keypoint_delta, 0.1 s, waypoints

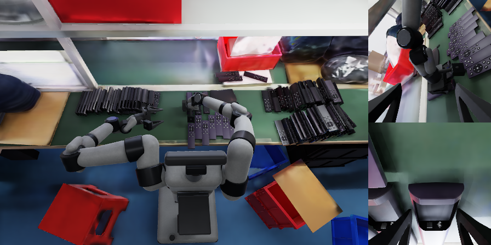R 50 1181 711, 0 94 34, -100 0 -2, 50. L -109 953 526, 94 20 29, 2 79 -62, 63. Camera 1194, 1 89 45, 100 -1 0

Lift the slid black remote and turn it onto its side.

R501475500495500500504500500 L500501500501503497501496502
